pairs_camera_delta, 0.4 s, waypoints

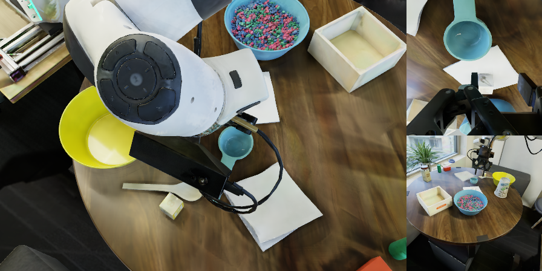R 32 -40 610, 24 2 97, -88 -42 23, 52. Camera 615, 0 -45 -89

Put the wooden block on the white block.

position x=-79 y=+125 z=-45 rotation rx=-25.6 ry=-11.9 rz=+13.4 grip=+1
